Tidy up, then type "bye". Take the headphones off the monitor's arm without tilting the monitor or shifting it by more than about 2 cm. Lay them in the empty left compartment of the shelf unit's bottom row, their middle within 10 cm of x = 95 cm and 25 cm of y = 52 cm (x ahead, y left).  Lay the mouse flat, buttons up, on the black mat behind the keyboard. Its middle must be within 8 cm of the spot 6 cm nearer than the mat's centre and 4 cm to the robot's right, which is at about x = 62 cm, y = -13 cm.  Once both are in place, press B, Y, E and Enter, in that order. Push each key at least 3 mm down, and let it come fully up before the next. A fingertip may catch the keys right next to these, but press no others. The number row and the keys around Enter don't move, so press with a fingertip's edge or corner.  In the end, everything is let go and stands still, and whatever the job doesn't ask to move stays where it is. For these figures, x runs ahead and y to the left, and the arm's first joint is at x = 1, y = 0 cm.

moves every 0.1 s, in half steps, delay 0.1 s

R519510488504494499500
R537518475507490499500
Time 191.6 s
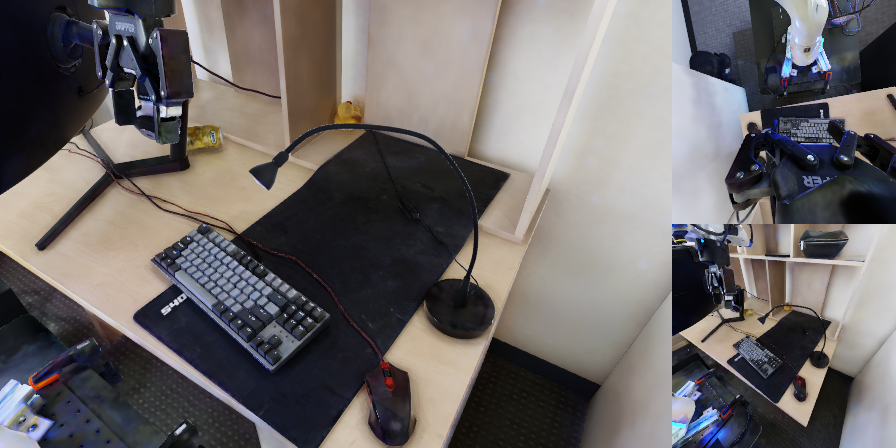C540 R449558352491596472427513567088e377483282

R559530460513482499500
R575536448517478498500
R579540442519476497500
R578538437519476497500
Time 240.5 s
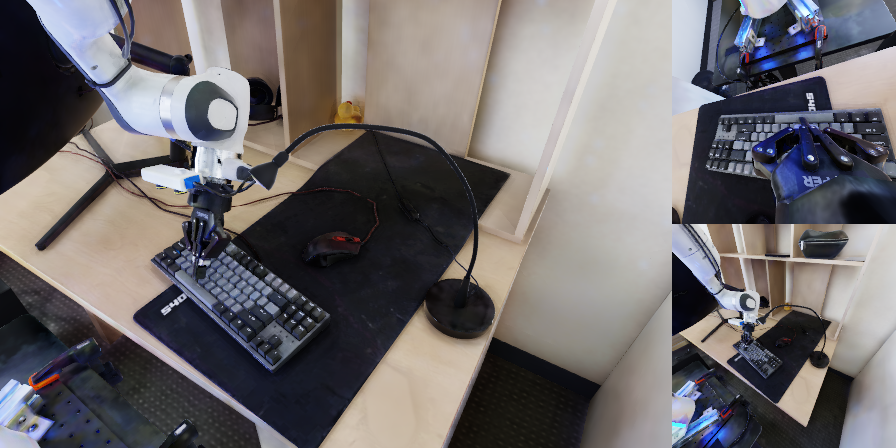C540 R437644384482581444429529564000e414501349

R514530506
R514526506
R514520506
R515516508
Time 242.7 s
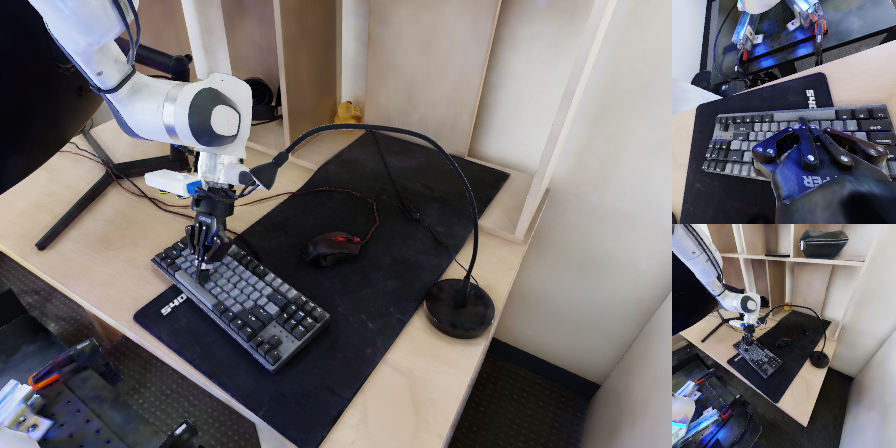C540 R439646384483581444430530565000e415502350

R531430523
R536452527
R540472529
R527494518
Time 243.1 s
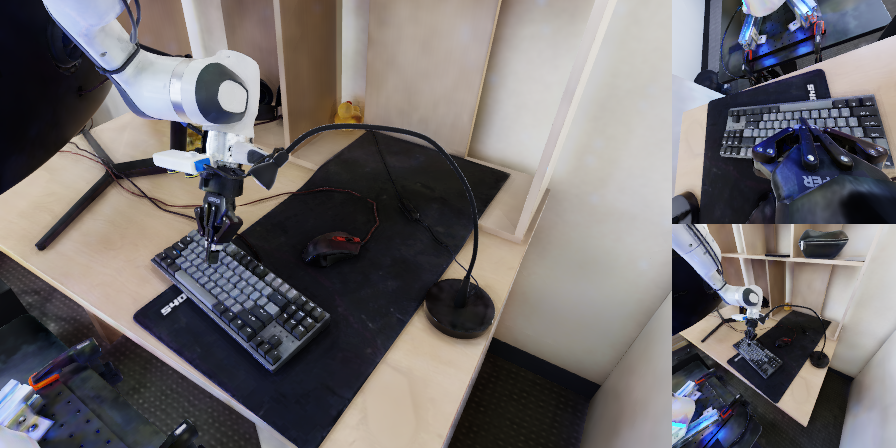C540 R444639389484582445431531566000e415501348

R515512508496496504500
R504522499494496505500
R502522496497496506500
R501520499497496506500
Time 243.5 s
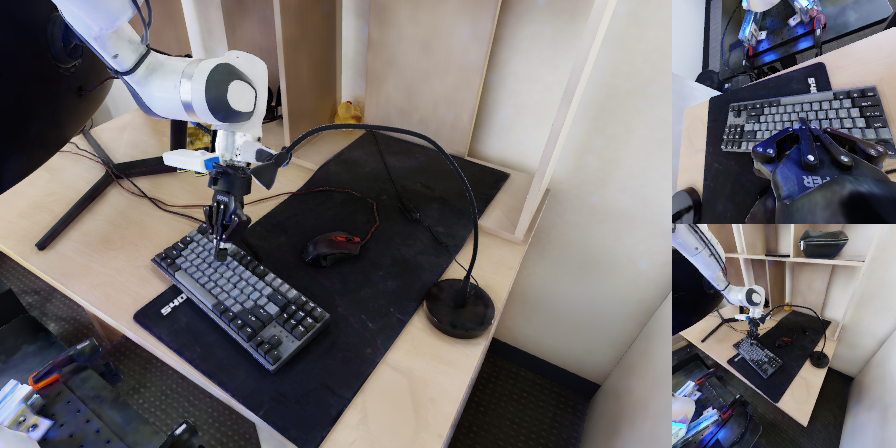C540 R446641390484581444432532566000e416503351

R503516503498496504500
R503516503
R504516504
R503514503
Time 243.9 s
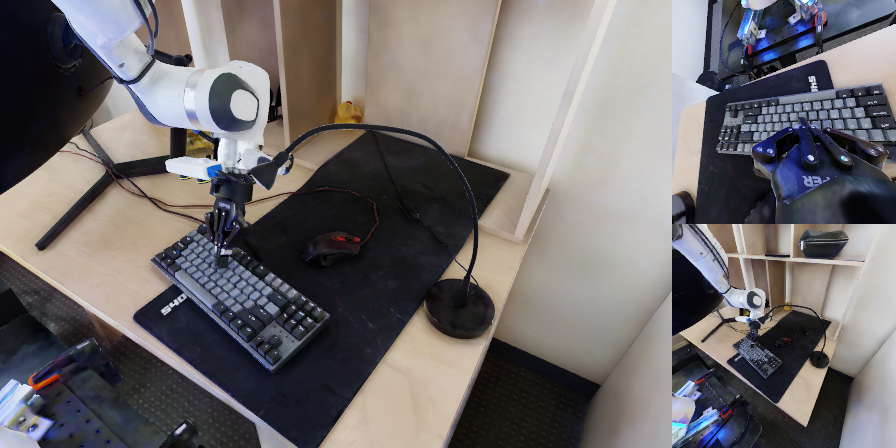C540 R446644390483580443432532566000e417505352

R503512503
R501514504
R501516504
R501514504
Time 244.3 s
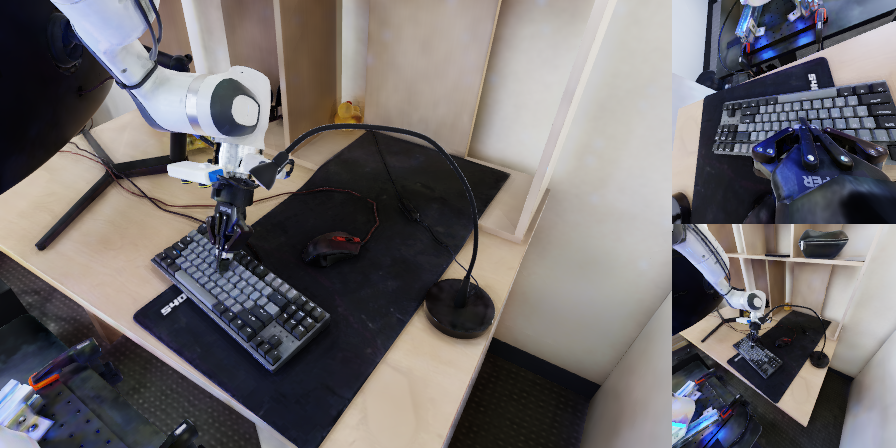C540 R446646390483580443432532565000e417506353

R501514504
R501514504
R501514504
R501514504
R501514504
R501514504
R501514504
R501514504
R501514504
R501514504
R501514504
R501514504
R501514504
R501470504
R501426504
R489428515
R476432522
R449448533
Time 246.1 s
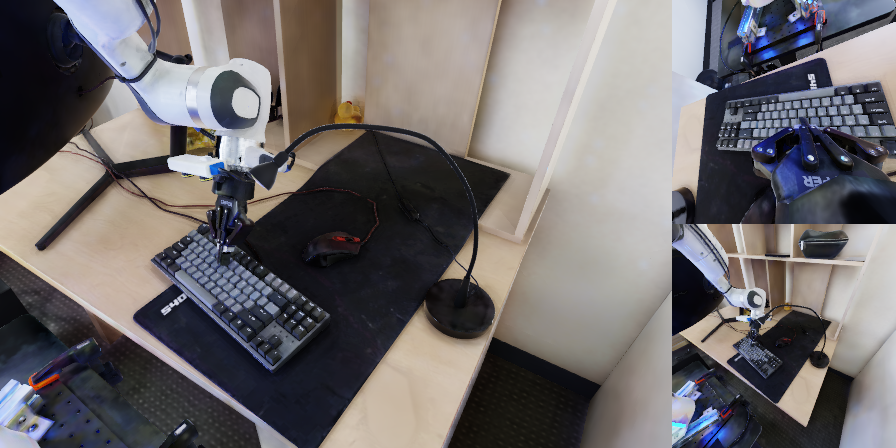C540 R447642392484581444431532565000e416505353

R426464543
R427472536
R433476534
R442480528496504504500
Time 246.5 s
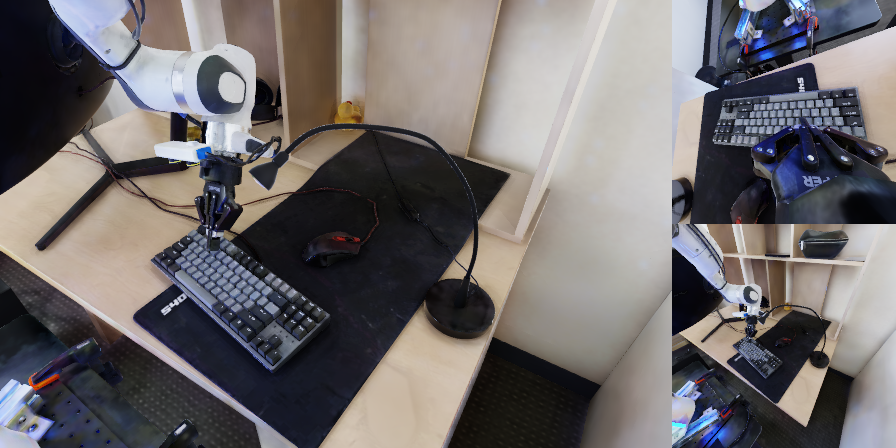C540 R441640398486582444429531563000e414505353

R457494518496506504500
R468506510496506504500
R476512503496506504500
R480514502496506504500
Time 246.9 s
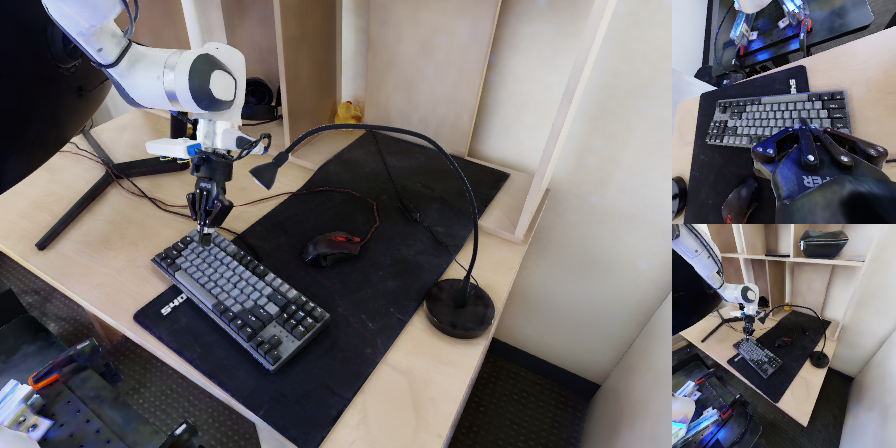C540 R437641400486582444429531563000e413506355

R480514505497506503500
R480512508500506503500
R481512509500506503500
R481510509501506501500
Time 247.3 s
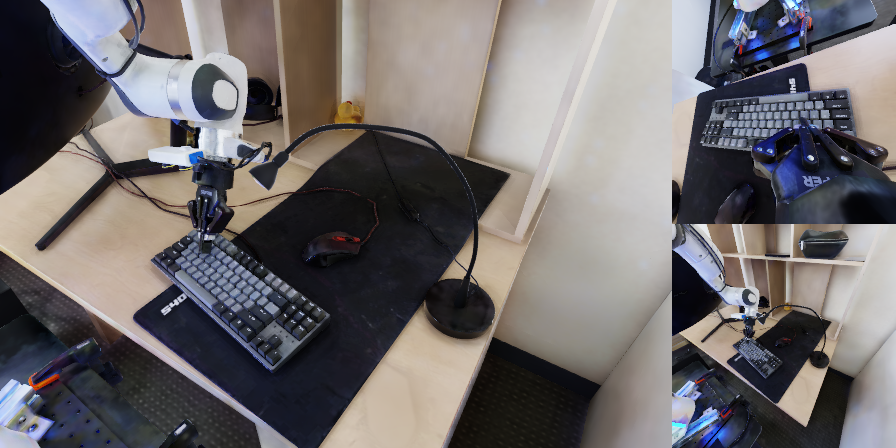C540 R437644400486580442429532562000e413508356

R483508510501506501500
R483508510501506501500
R484512512501506501500
R484516512501506501500
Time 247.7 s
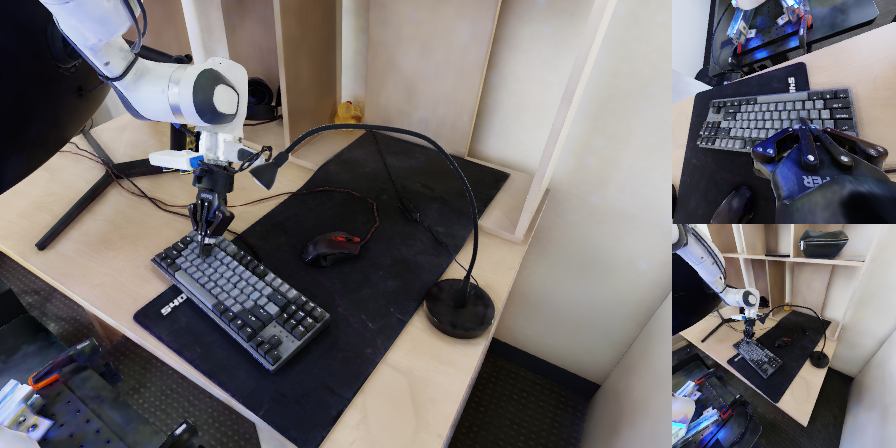C540 R436646399485580442429532562000e413509357

R484516512501506501500
R487514512501506501500
R487514512501506501500
R487514512501506501500
R487514512501506501500
R487514512501506501500
R487514512501506501500
R487514512501506501500
R487514512501506501500
R487514512501506501500
R487514512501506501500
R487514512501506501500
R487514512501506501500
R487470512501506501500
R487426512501506501500
R491428505501506501500
R497432494501506501500
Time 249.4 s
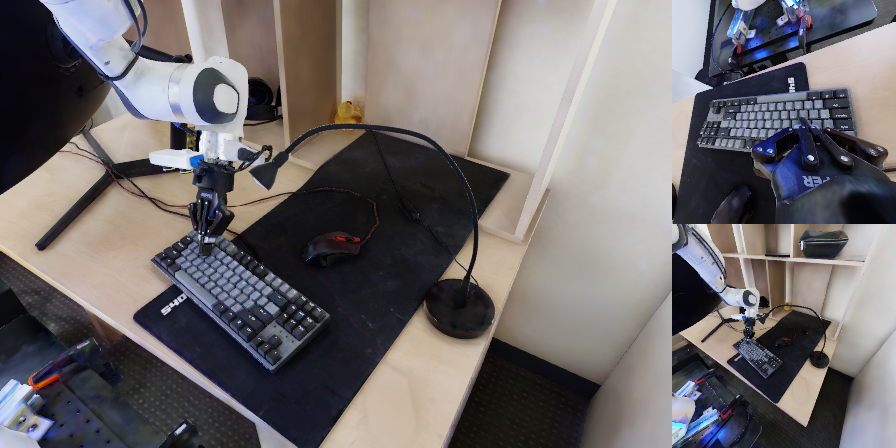C540 R437644400485581443429532563000e413508357

R512448465
R526462439497506503500
R537470418498504504500
R547474409
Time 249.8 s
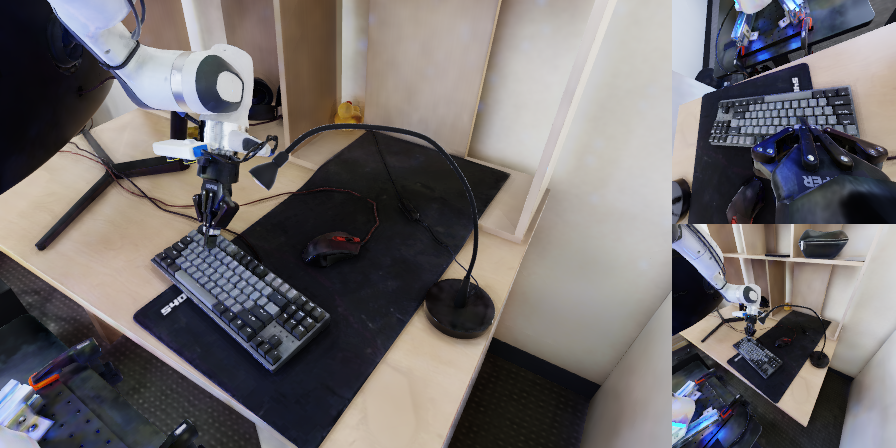C540 R441640398485581443431532565000e414506354

R544474417
R543474420
R543474420
R543474420
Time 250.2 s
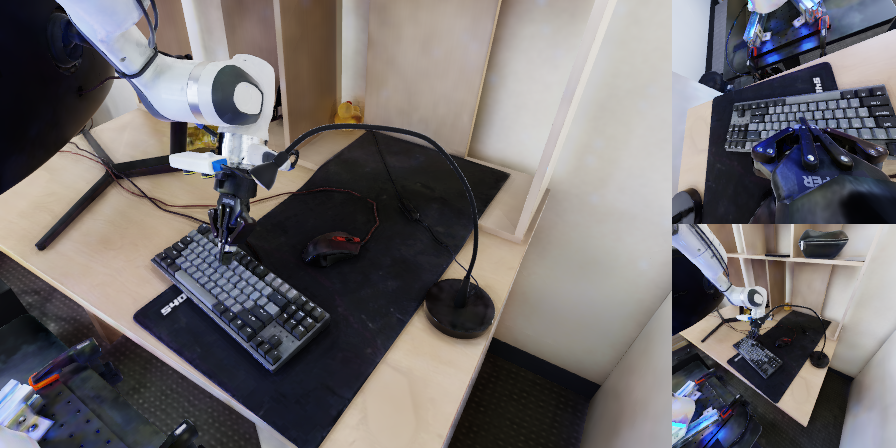C540 R450640387483580442431532565000e416504351

R545476419
R546476417
R539476424
R539476427
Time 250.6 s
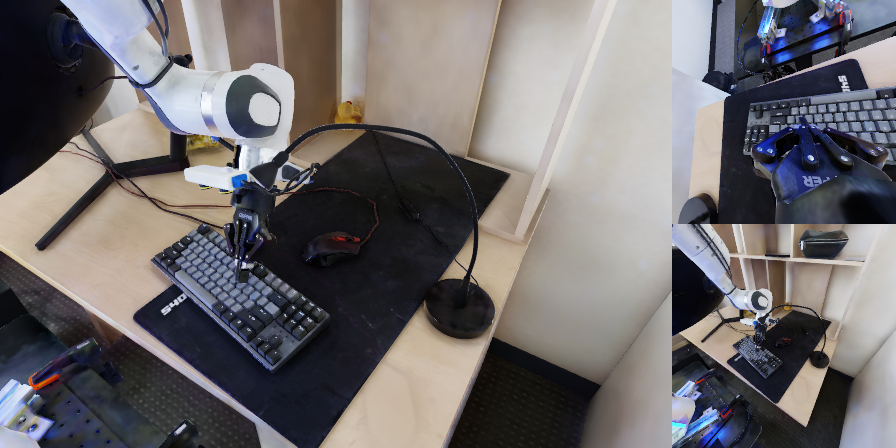C540 R459640376483580442431533565000e419502347

R536476430
R522476447
R512478460
R504478469
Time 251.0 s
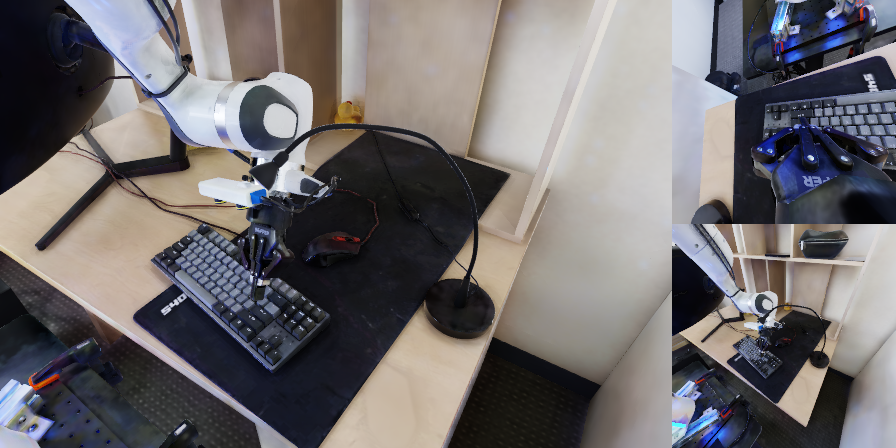C540 R466640368483580442431532565000e421500344

R498488477
R494500484
R492506488
R492510491
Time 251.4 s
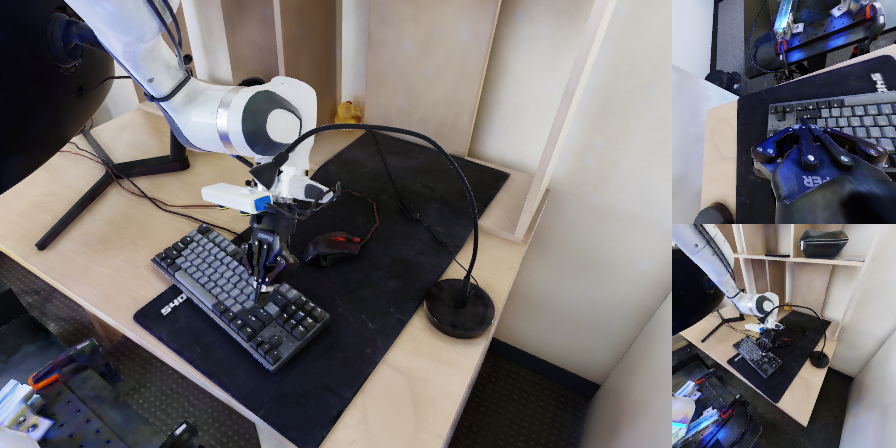C540 R468641365483580443431532565000e421500344

R493512493
R493514493
R493514493
R495514494
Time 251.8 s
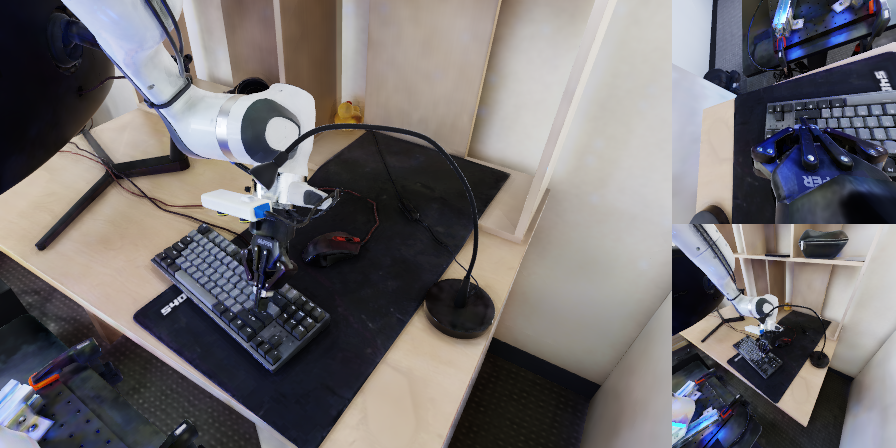C540 R467644365484581443431532565000e422501345

R495510494
R493508495
R494510497
R494514497
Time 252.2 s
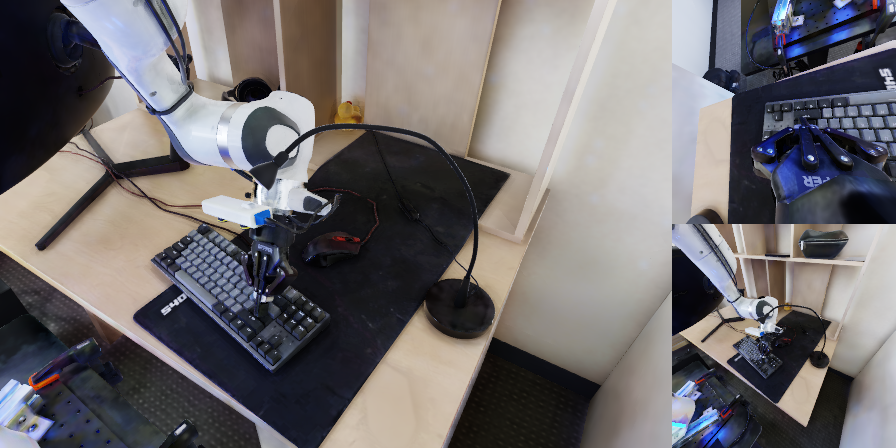C540 R467646365484581443431532565000e422502346

R494512497
R494512497
R494512497
R494512497
R494512497
R494512497
R494512497
R494512497
R494512497
R494512497
R494512497
R494512497
R494512497
R494512497
R493492498
R493470498
R487438504
R483404508
R471382518500498503539
R459370526500498503539
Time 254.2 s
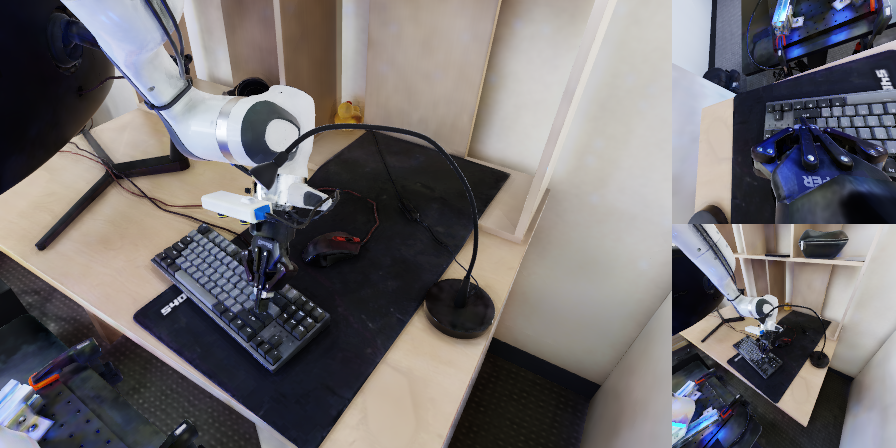C540 R467643366484581443431532565002e421500344

R449370533500498503540
R443376535500500503540
R446390530498502504540
R451404526497504503540
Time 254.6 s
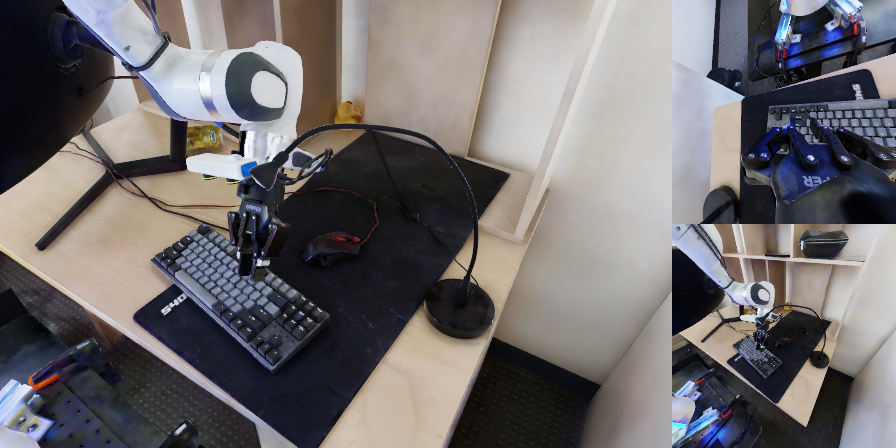C540 R464628371486581444429531563038e416495339

R460428515497506503540
R466450507499506501535
R470464500500508503525
R473468497498508504516
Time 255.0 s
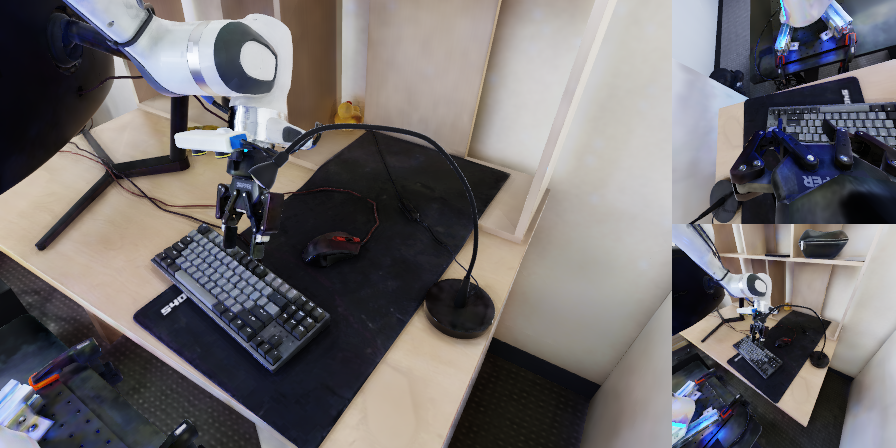C540 R461622374486581443428531562077e413492337

R473470497498508504506
R475470496497508503500
R479472498
R484478501
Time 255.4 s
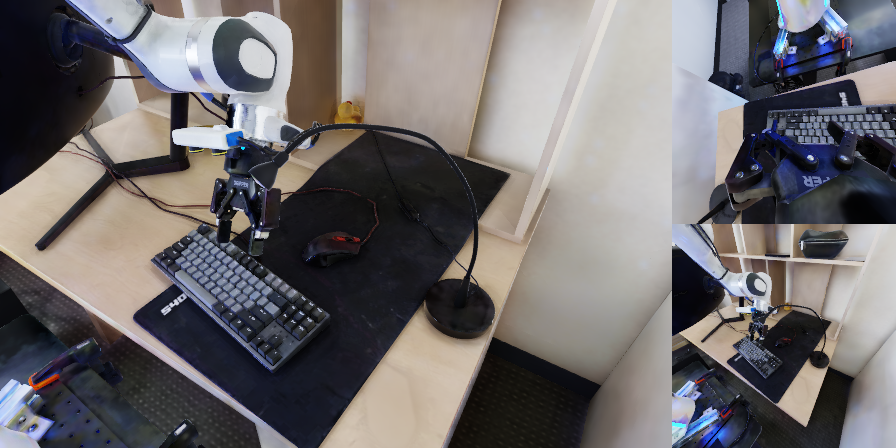C540 R459620373484581443430531564087e413492336

R490488501
R496496498
R499504499
R500506497
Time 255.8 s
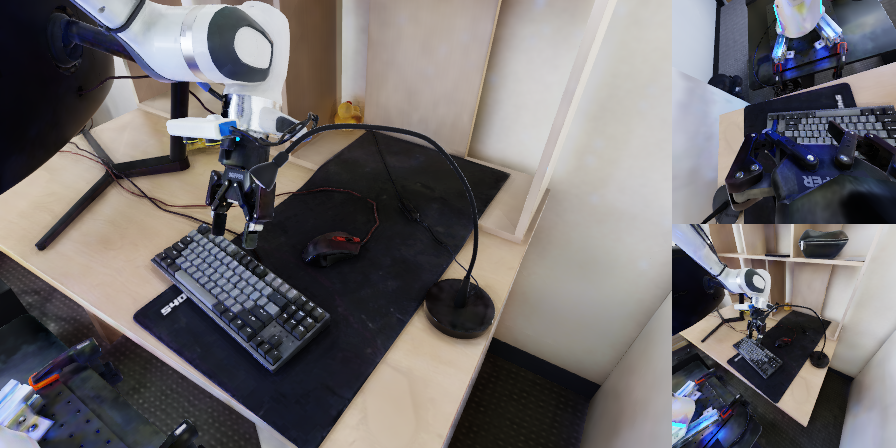C540 R458617374483581443430531565087e412491334

R500506497
R500506497
R501506499
R501504501
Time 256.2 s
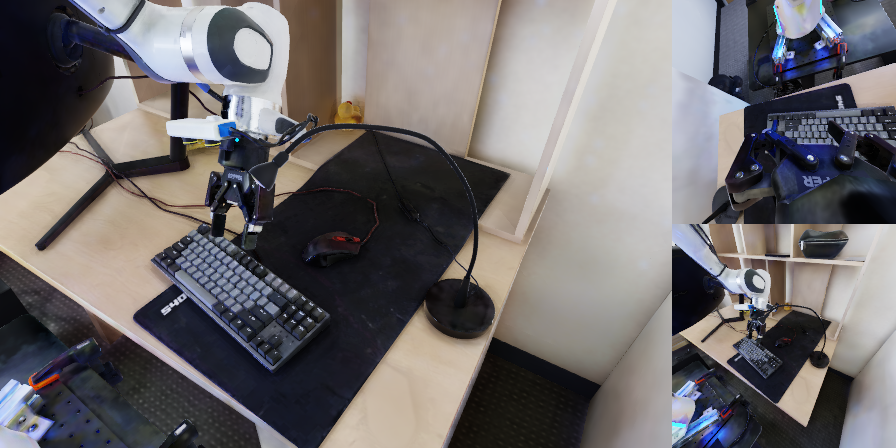C540 R458617373483580443430531565087e412491334

R503504503
R503504503
R503504503
R503504503
R504504502
R504504502
R504504502
R504502502
R504502502
R503502503
R504500502
hold
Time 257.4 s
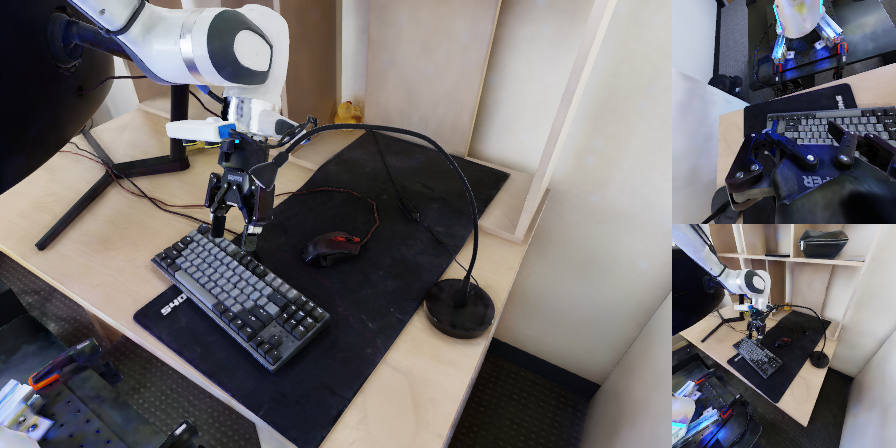C540 R458618373483580443430531565087e412491335

hold
hold
hold
hold
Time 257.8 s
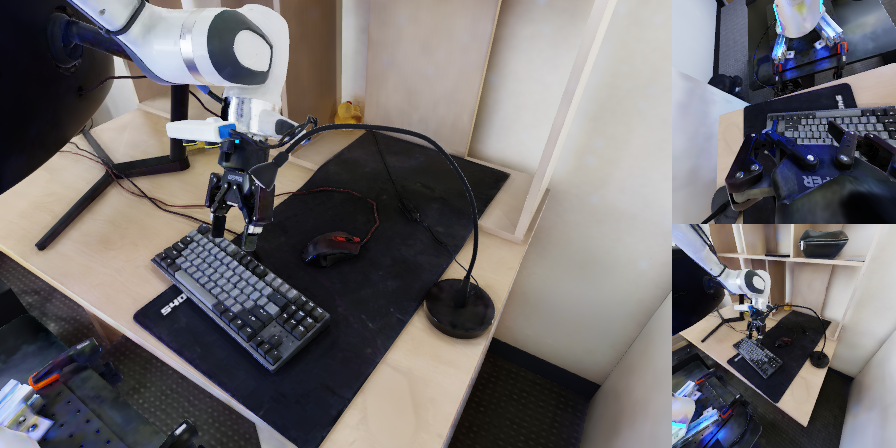C540 R458618374483580443430531565087e412491335

done
